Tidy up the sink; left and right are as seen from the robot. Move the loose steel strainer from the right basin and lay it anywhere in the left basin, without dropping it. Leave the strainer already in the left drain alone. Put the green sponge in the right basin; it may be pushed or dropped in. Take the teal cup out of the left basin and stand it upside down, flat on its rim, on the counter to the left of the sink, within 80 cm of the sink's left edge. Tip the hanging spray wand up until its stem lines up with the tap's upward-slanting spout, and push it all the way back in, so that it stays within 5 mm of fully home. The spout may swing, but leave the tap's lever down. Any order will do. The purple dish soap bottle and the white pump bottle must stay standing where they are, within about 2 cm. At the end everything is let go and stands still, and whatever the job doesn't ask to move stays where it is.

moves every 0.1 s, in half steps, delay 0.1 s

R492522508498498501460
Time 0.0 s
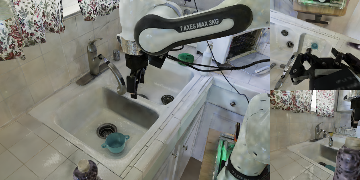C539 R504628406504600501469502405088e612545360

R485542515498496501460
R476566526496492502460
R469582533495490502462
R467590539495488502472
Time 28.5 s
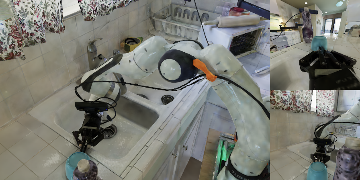C539 R452676374492505400400501508009e541594409

R503514501507494501491
R503514503504496500491
R503514503
R505514502
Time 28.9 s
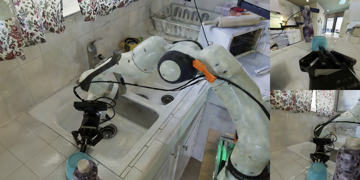C539 R452676374494508400400500506009e541595408

R505514502
R505514502
R505514502
R505514502502500499528
R505514502502500499528
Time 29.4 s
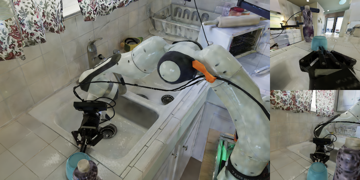C539 R452677374494508400400500506009e540595408

R503514503502500499527
R498502501500502500518
R495492498498502501509
R493490499
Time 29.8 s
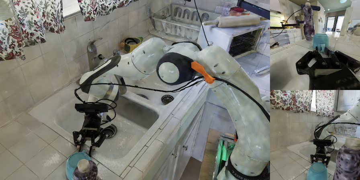C539 R453680375495509401400500505037e540596408

R495490498
R495490498
R497490497
R497492497
R497492499
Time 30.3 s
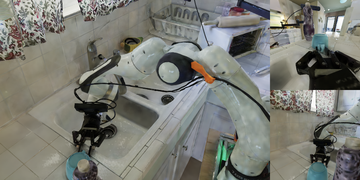C539 R453679375495509401400499505037e540596408

R498494501
R501484528
R504474555500500500500
R511452569512496503524
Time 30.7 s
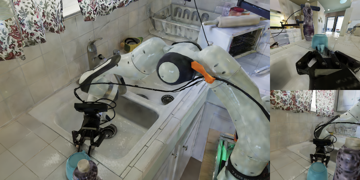C539 R452679375495509401400499505037e540596408

R522434575523488507524
R533424566535480511522
R539416555544476511512
R542414547549474513500
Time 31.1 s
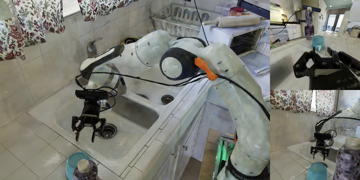C539 R452671387496519402400493503060e544591409

R545418543550474515500
R547424543550474515500
R547430543551474517500
R547436547549476518500
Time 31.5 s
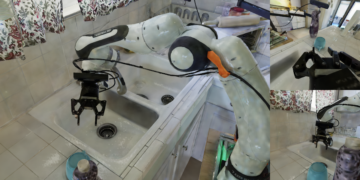C539 R456657394503542409402485490062e548579404

R546438550549476518500
R548448555549476518500
R553458560551476517500
R557472569551478517500
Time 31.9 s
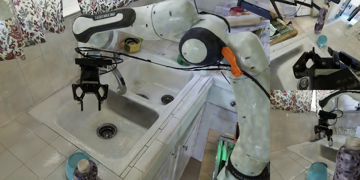C539 R460646402507563423405480475062e554569398

R562484576549478518500
R567496582547478517500
R570506585547478517500
R561512565535482511500
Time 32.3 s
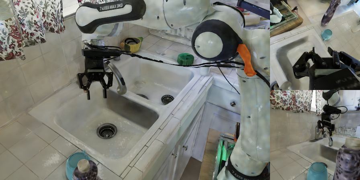C539 R465642414507581442410479461062e560562392

R562514562533482512500
R562516567535480511500
R555514556530482509500
R560512561533482510500
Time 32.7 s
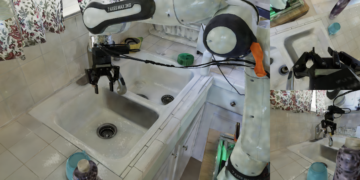C539 R471643425504590457415481451062e566557389

R563510569536480513500
R558510558533482510500
R561508560533482510500
R564508566535480511500
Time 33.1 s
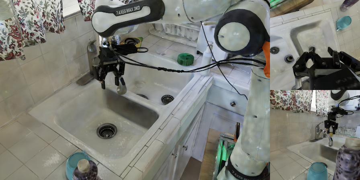C539 R476644435500596473419484443062e572553386

R557508556530482509500
R561510560533480510500
R562510567537480510500
R557510556530482509500
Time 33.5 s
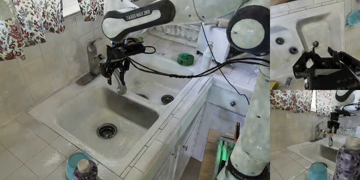C539 R481644445495599489424489436062e578550382

R556512558533482512500
R554514568538482516500
R548522575542484521500
R544528570540486522500
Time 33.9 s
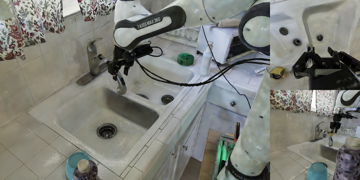C539 R485646456486599507429495430062e584548379

R538524547529488516500
R529526535524490516500
R521522532522492516500
R516522530522494515500
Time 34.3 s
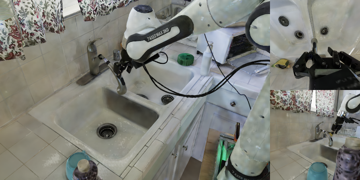C539 R487649465474594521431498428062e587547378

R516522526518494512500
R514520522515494509500
R513518520514494507500
R511518519511494506500
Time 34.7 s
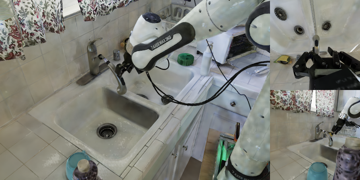C539 R487651469467590530431498427062e587547378

R509520520511494506500
R507520521510494507500
R507522521509496505500
R507520516507496501500
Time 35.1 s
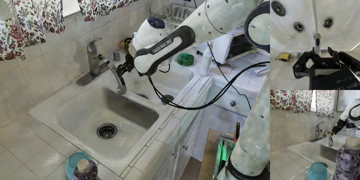C539 R487652471462586534432499427062e587547379

R507518510504496500500
R508514508504494498500
R509512505503494497500
R509512505503494497500
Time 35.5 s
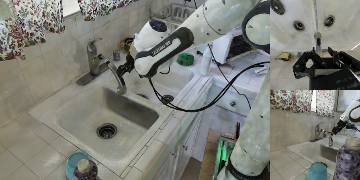C539 R487653472460585536431499427062e586547379

R508512503
R506510504
R503508503
R502504504
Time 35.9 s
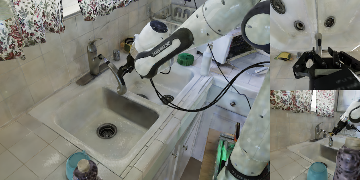C539 R488654473461585536433500426062e586548380

hold
hold
hold
hold
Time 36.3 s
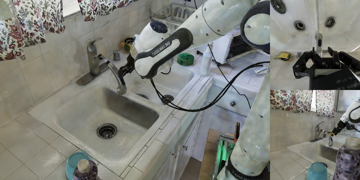C539 R488654473461585536433501425062e586548380

R495508504
R491518508
R479540518
R468558527
R459566531
R452568534
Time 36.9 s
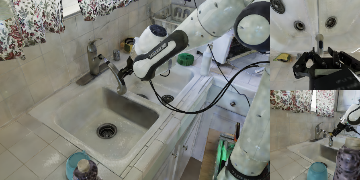C539 R488659475461585536433500426062e582549383

R456554530
R464540527
R473520518
R481506511
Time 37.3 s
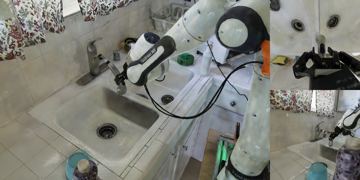C539 R484668478461585536433501426062e575553388

R485496506498500501460
R486494502498500501460
R487494501498500501460
R489498500498500501460
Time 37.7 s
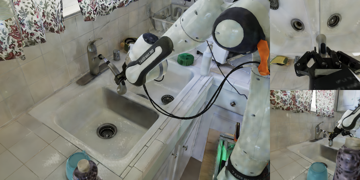C539 R483669479461585536433501426049e573554389

R493500499498500501461
R494500501498500501465
R494500501498500501465
R496500500500500500465
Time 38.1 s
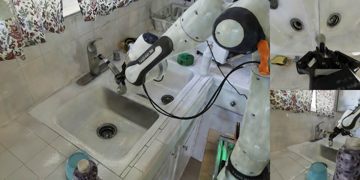C539 R482668479461585536433500426034e573554390

R496500502
R496500502
R496498502
hold
R503488497495500493490
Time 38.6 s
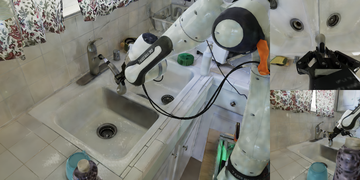C539 R482669479461585536433500426034e573554390

R508478492491500489490
R517456484482500479490
R524434476476500471490
R529410472472500466490
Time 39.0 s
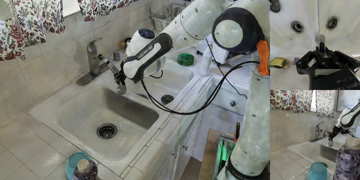C539 R482668479465588531433500426035e573554389

R531396471471500465490
R525386478473500468490
R517382484476502469490
R508382494482502473490
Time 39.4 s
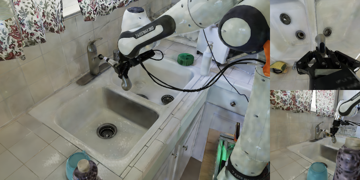C539 R487655474484598512434498425035e576552387

R501384502485502476490
R492392512489502479490
R487398521489504481490
R482404528492504482490
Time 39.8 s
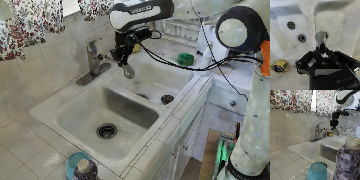C539 R486638473494600502435498424034e574553389

R477406536494504485490
R472436541497506488490
R469464544499506492490
R465502546500506496490
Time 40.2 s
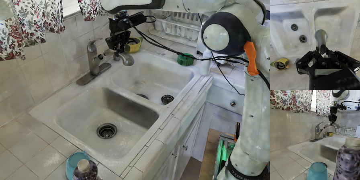C539 R483627475501600497435498424034e569557393

R460528553504506498490
R455546557505506502490
R455552557505506502490
R464540548504506505490
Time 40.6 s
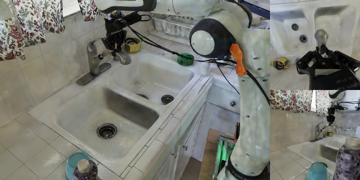C539 R479630479505600496435500424034e562564398

R469538544504506505490
R472536541504506505490
R475534537503506503490
R475532537504506505490
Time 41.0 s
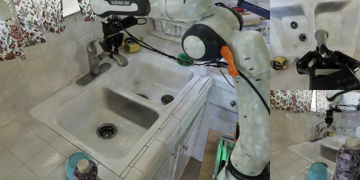C539 R476634482505600496435500424034e558568401

R472536541504506505490
R470540541504506505490
R469542544507506506490
R467546545507506506490
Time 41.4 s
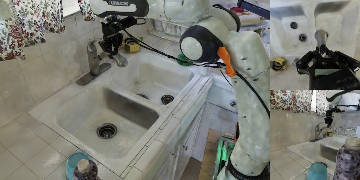C539 R475635483506600495435500424034e557570402

R467546545507506506490
R475534537507506506490
R481526530504506505490
R485522526504506505490
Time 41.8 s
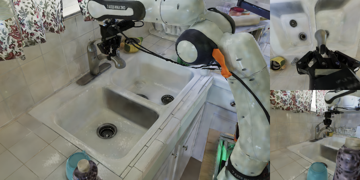C539 R473638485505600496435500424034e555572404

R486518523504506505490
R488516523504506505490
R490516522504506505490
R490516522504506505490
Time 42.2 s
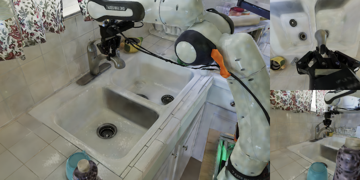C539 R473639486505600496435500424034e555573405

R490516522504506505490
R492510517504506505490
R496506511504506505490
R500502504504506505490
R502496499504506505490
R502496499504506505520
R502496499504506505520
R502496499504506505520
R505498498503506503514
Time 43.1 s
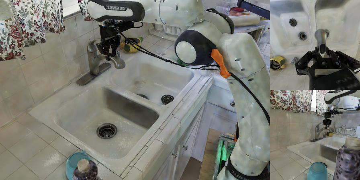C539 R472639486505600496435500424041e555573405

R513502494500506500505
R516508493
R515512494
R510514498
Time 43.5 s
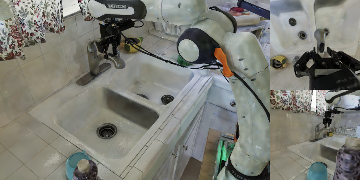C539 R472637486502600498433500426055e556571403

R506510499
R503504503
R500500504
R500498504
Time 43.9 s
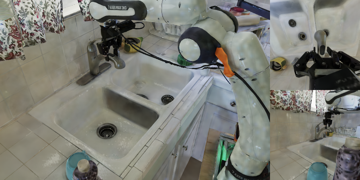C539 R473639485503600497433500426055e556571403

R501476502
R504454500
R521430508502504499500
R540414515502510499500
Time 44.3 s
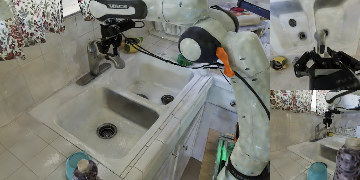C539 R473636485502600498433500426055e557570403

R561434534501520497480
R576460549501528497480
R584486557500532496483
R586508556500534496493
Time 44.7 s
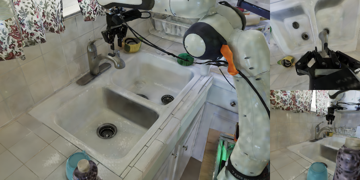C539 R481626491501600500425500433038e561567403

R584518548500534496500
R578518542501532497500
R576526534502532499500
R577532527503534501500
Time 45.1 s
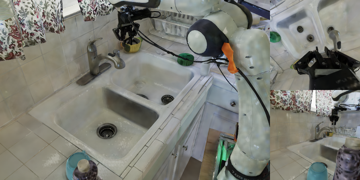C539 R492627499502600500416502446035e564566404

R572536521503532501500
R573546512503532501500
R572554505503532501500
R572560501503532501500
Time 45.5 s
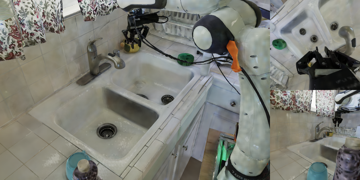C539 R504634504502600502407503463035e569562403

R575564497503532501500
R575564496503532501500
R576564495504532500500
R554544494502522499500
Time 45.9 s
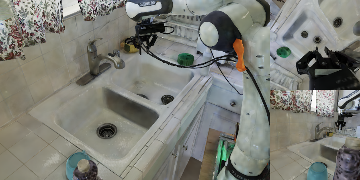C539 R515644506502600502402502479035e572559400

R557542495504522498500
R558546498504526500500
R568554501504530500500
R555540500504522498500
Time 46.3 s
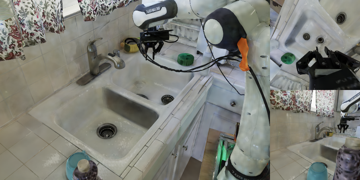C539 R523652505502600503400502493035e575557399

R557542501504522498500
R558544503504524498500
R568554505504528498500
R553540505504520498500
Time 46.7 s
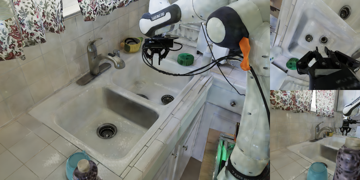C539 R531660505502600504400502506035e577556398

R555542506504522498500
R557546506504526500500
R564554507504530500500
R551540506504522500500
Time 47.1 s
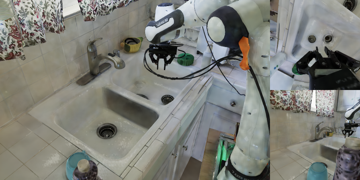C539 R539668506503600505402502518035e578556399

R546546506502522499500
R543556507503524501500
R542564510503526501500
R539582514503526501500
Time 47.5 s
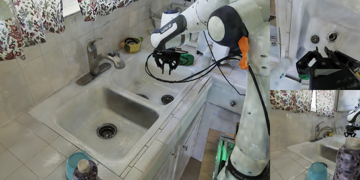C539 R546674505504600506404502528035e578556399

R533592516503526501500
R525594517504526498500
R516598517504524498500
R507594516502522499500
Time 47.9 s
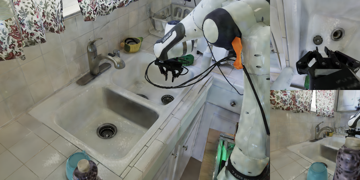C539 R552688505505600507409501542035e576559403

R504588518503520501500
R499574518503516501500
R496562517503514501500
R495552518500512500500
